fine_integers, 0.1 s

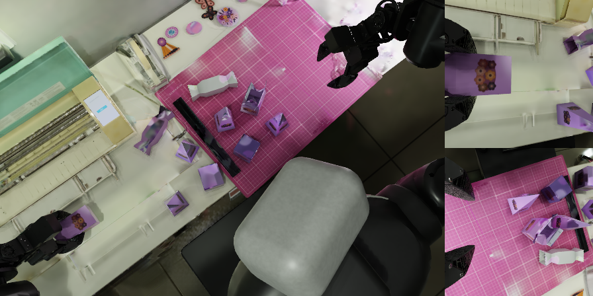R 315 -388 199, 14 31 -94, 95 -32 4, 68. L 400 395 98, 5 -43 -90, -100 2 -6, 50. Camera 167 67 1130, 16 -12 -98, -60 -80 0
31483,-38814,19923,-23747,-17258,-4531,6778,40035,39475,9815,19679,-20278,5109,4975

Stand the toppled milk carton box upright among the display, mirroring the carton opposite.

31488,-38818,19923,-23754,-17246,-4519,6736,39324,37626,11543,21303,-22531,4128,903
